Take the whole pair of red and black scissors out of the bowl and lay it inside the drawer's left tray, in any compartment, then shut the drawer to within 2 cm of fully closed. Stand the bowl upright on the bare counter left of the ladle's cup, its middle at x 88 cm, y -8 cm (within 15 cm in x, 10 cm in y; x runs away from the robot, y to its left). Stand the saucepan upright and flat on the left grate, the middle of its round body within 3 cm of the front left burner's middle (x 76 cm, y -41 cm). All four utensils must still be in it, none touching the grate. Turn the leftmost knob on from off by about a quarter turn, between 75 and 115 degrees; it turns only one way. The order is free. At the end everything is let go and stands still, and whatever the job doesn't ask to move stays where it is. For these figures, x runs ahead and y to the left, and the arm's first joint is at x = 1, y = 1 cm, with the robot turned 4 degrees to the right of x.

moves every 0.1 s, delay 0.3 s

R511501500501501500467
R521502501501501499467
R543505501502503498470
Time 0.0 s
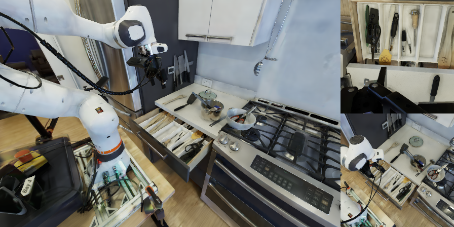C535 R484575415518598502429511570087e392501324

R561507501503504498480
R579509501503504498490
R591509502503504498500
R598510504503504498500
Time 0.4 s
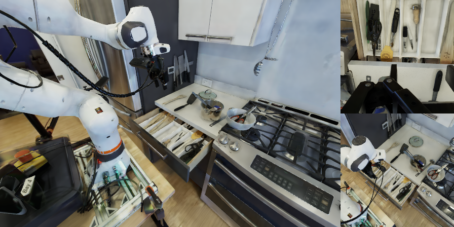C535 R489575416520598505431510572059e394499327

R601510505502504498500
R602511506502504497500
R602511506502504497500
R602511506502504497500
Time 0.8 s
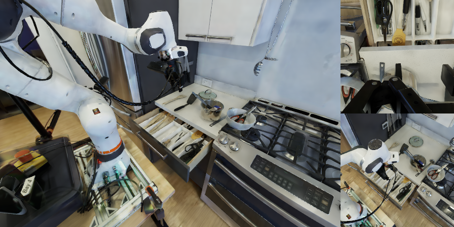C535 R512578416523597510436507577054e405492337

R603510506503504497500
R603510507503504497500
R603510509504504498500
R603511510505504498500
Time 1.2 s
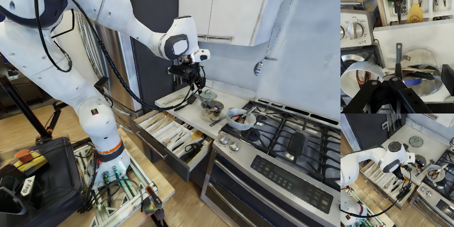C535 R539582417527595512441506581054e424488350

R604511510505504497500
R604515510505504497500
R604518510504504497500
R601527513504503497500
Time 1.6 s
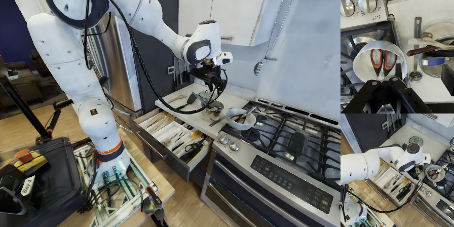C535 R566584418531594515447504585054e444490361

R599534515504503497500
R585543517503502497500
R573549518503501498500
R554544518502499498500
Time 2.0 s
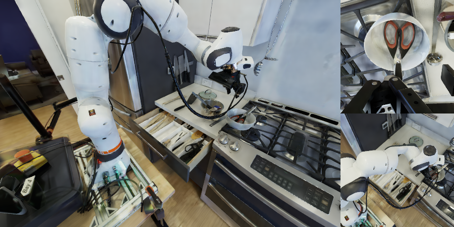C535 R595591420535592517453501588054e465500372

R540536516502498499500
R527519513502498499500
R518505509502498499500
R512497507502498499500
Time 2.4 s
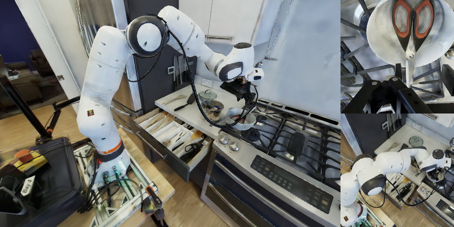C535 R611606423536592517455501589054e479511378

R508494505502498499500
R506495504
R505497504
R504499503
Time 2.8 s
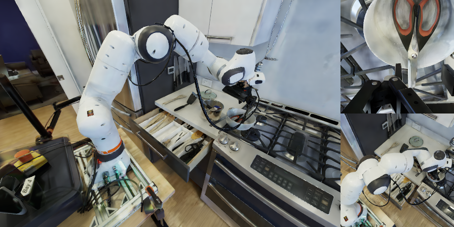C535 R614609425537591517455501589054e483515379

R503500502
R501502501
hold
hold
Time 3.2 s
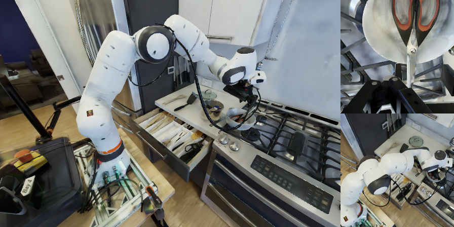C535 R615607426537591519453500589054e483516379

hold
hold
R498499500
R499499499
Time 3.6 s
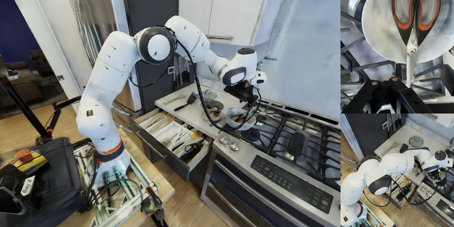C535 R616608426537591519453500588054e484516379

hold
hold
R504509502
R508518504500501500500
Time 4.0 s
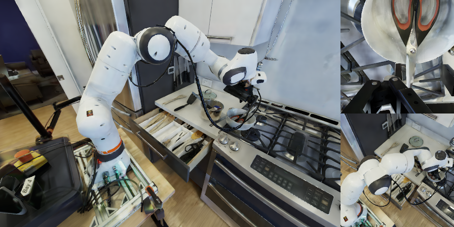C535 R615608426537591519453500588054e484517379

R516535509
R524548513500503499500
R529554515500503499500
R533555516501504498500
R532545515501504497500
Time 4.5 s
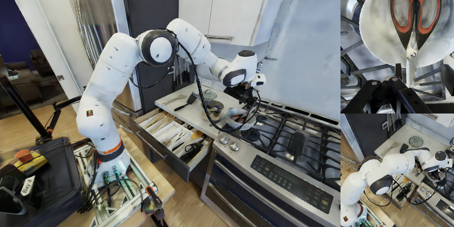C535 R616612427535592519453500588054e486520380

R529535513502504496500
R525526511502504496500
R522520509502504496500
R518512507502503497500
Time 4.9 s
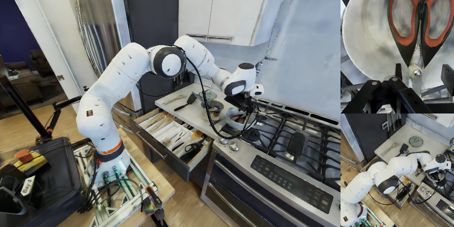C535 R621628430534592518453500588054e493531383

R514506506502503497500
R511501505502503497500
R508499504501503497500
R506499504501503498500
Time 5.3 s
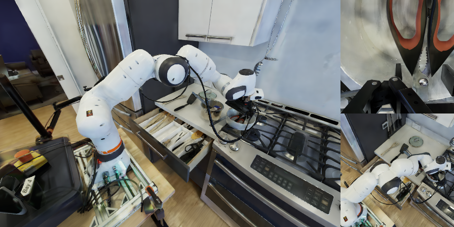C535 R625635432535592518454500589054e496539384

R505500503501503498500
R505501503501502498500
R504502502
R503501501
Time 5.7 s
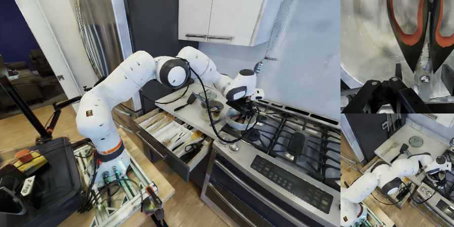C535 R626634432535592518454500589054e497541384

R501501499
hold
hold
hold
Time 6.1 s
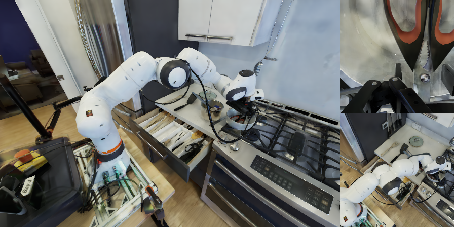C535 R627635433537591519456499590054e497541385

hold
hold
hold
hold
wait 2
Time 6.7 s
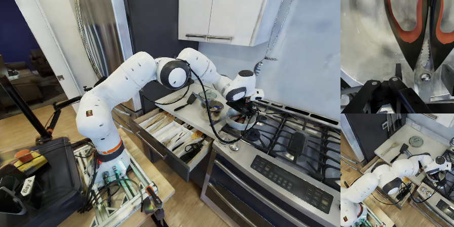C535 R628635433537591519456500590054e497542385

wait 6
R499499500500500500460
R499499500500500500460
R499499500500500500460
R499499500500500500460
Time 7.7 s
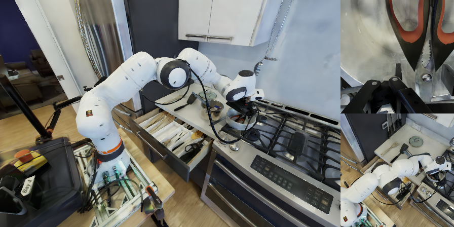C535 R628635433537591519456500590052e497542385

R499499500500500500469
R499499500500501500469
R499499500500501500469
hold
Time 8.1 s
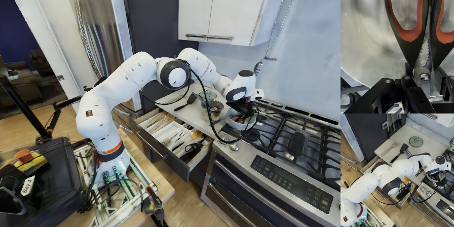C535 R628635433537591519455500590030e497542385

hold
hold
hold
R499488500
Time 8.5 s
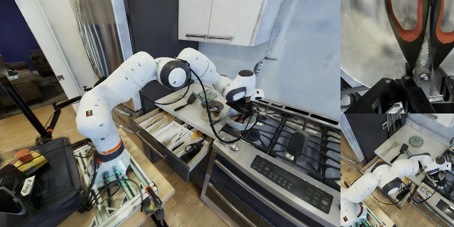C535 R628635433538591518456500590030e497542385

R498477500
R497457498
R495441497
R490429494
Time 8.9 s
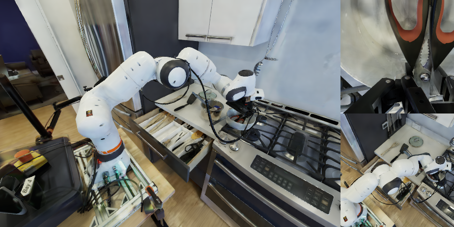C535 R628634433538591519456500590030e497540384

R485422492498499503490
R469426488495498505490
R455431485492498506490
R434449482488497507490
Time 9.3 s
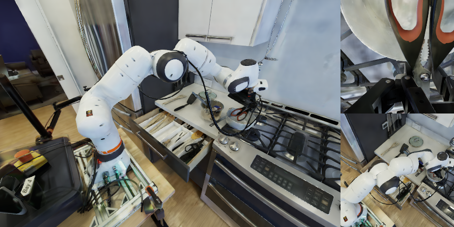C535 R628617433540589520456500590030e493533383

R417464481485496507490
R404477479483495508490
R397484477483495509490
R395488477484495509490
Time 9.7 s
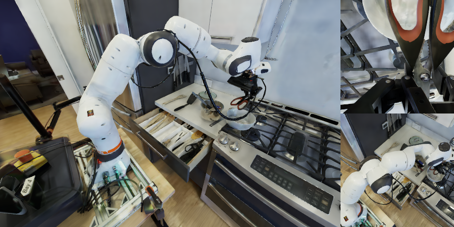C535 R618597430537592514453506588030e484518381

R395489478484496508490
R396492483485496507490
R397495488486496506490
R400500496487496505490
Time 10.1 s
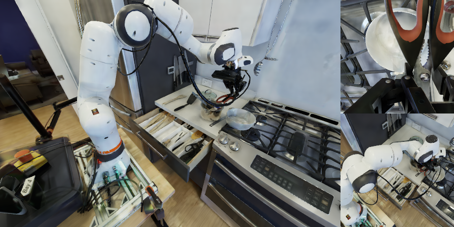C535 R588592426530595498447519583030e465501377

R402504502488496505490
R406509510490497504490
R411512516491498504490
R416516521492498503490
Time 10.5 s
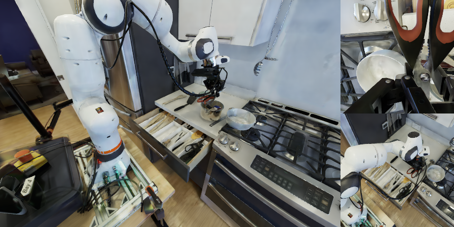C535 R562592424527595486443527577030e451493371

R420519524493499503490
R423521527493499502490
R425523528493499502490
R430529528493499501490
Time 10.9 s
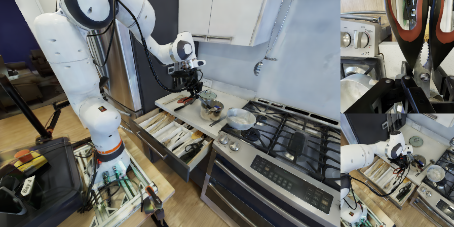C535 R534599430524595479439531572030e441489366

R435536528494500501490
R446548525494500501490
R455561525495500502490
R471575523496500501490
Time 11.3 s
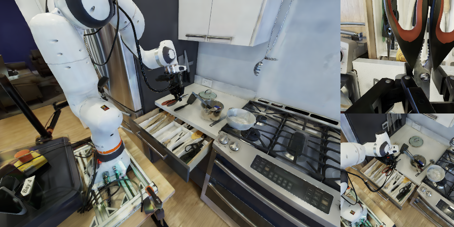C535 R509608438523594474436534569030e437489368

R483586521
R495593518
R502596515
R507597514
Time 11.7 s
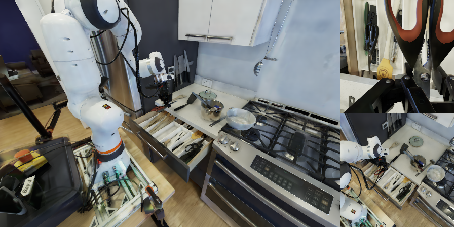C535 R493625442523593470435537566031e439492376

R511598514
R514592517
R516587519
R518574520
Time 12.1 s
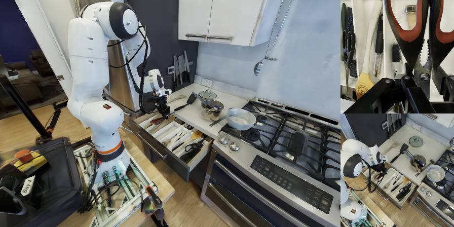C535 R488652442522593470435537566031e448500392

R519563521
R519551521
R519543521
R518535520
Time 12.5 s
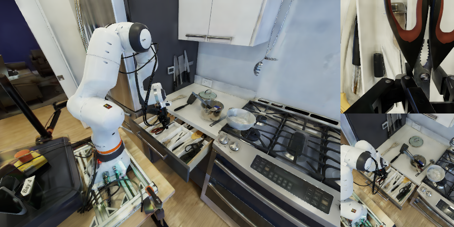C535 R488677443520593469435536566031e456515407

R516531519
R516522516
R515516514
R516511512
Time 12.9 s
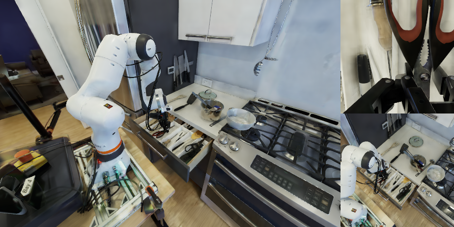C535 R488686446520593469435536567031e458523413

R516508510
R515507510
R514507509
R512507508
